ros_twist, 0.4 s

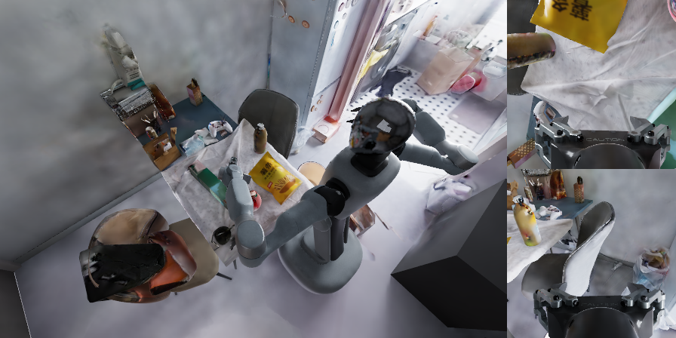R 300 -448 219, 76 31 -57, 38 -93 1, 101. L 511 312 135, 57 -30 -77, -38 73 -57, 101. Camera -98 659 1201, 41 -35 -84, -65 -76 0

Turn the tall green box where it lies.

right_twist: {linear: {x: 0.000, y: 0.000, z: 0.000}, angular: {x: 0.00, y: 0.00, z: 0.00}}
right_gripper: {position: 0.101}
left_twist: {linear: {x: -0.009, y: 0.170, z: 0.019}, angular: {x: 1.01, y: 0.04, z: -0.59}}
left_gripper: {position: 0.101}
